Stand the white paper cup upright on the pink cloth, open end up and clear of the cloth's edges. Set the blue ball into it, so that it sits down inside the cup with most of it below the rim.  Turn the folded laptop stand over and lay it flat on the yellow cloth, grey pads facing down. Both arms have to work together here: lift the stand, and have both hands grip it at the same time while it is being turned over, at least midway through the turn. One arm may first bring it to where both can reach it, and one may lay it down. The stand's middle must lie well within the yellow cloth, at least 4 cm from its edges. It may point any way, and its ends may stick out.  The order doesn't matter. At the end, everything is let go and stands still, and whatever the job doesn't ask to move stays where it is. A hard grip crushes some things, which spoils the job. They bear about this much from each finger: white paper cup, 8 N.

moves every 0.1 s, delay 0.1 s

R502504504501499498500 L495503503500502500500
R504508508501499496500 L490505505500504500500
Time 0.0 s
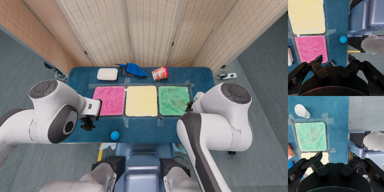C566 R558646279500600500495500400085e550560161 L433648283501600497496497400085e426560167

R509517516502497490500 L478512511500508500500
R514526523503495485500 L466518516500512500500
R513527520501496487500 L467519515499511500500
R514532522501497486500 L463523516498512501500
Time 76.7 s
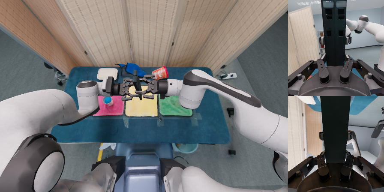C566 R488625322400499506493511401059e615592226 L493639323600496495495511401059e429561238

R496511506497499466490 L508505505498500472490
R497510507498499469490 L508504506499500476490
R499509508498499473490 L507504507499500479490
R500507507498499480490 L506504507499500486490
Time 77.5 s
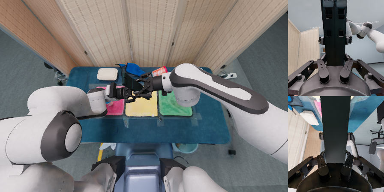C566 R485629322407537507497511401059e596569219 L495640323592460495499509400059e430572254

R503500504498499494490 L503501504500500497490
R503500504498499494490 L503501504500500497490
R503500504498499494490 L503501504500500497490
R503500504498499494490 L503501504500500497526
R503500504498499494490 L503501504500500497526
R503500504498499494490 L503501504500500497526
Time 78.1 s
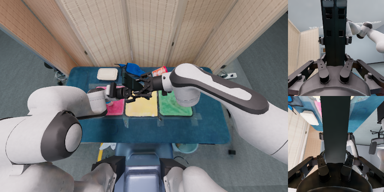C566 R485629322407537507497511401059e596569219 L495639322592460495499510400063e430572254

R503500504498499494490 L502502505500499497519
R502500504497499495490 L497504508500498498507
R501499502497499496490 L494505509
R501500500497500498490 L494505508
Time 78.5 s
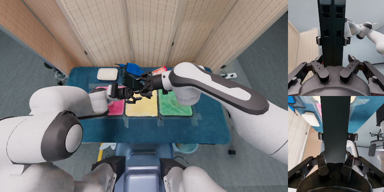C566 R486629323409541506499512401059e594568219 L497639322591459494498509400085e430572255

L496503505
L499502503
hold
L502499499
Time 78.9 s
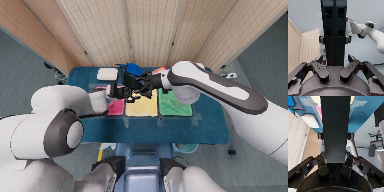C566 R486629323410543505499510400059e592566219 L495640324591458496500509400085e429573256

L502498498
L495500499
L489501499
R501504500500499499490 L475502499500500502500
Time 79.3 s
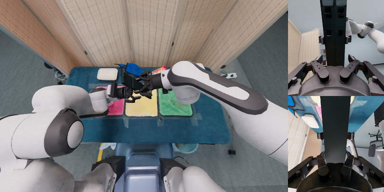C566 R486629323410543505499510400059e592566219 L495640324590457496500510400085e429574257

R500509501500499497490 L462503498500500504500
R499517502499500493490 L452504495500501508500
R498524505499500490490 L447504492500502512500
R497528506499500488490 L451502490500503513500
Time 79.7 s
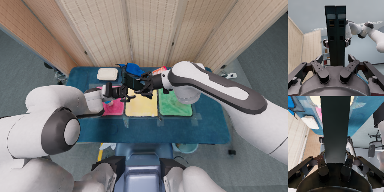C566 R487631323411545505499509400059e591566219 L486641326591459498502510401085e426573256

R496535508500500484490 L453497488500503516500
R496540511500500481490 L454493486499504519500
R496539514501501479490 L457492486498503520500
R496541516501501478490 L456492487498502522500
